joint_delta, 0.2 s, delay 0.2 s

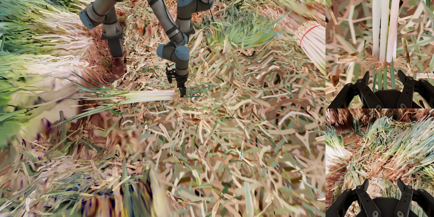R joints -73 -54 -111 -78 83 16, 374 -342 623, 49 -1 -87, -1 -100 0, 87. L joints 140 -145 -85 -38 91 135, -551 -180 49, 0 0 -100, 100 10 0, 88. Camera -1323 -6 873, 62 -4 -79, -9 -100 -2

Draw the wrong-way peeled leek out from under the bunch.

L500492502506500500500
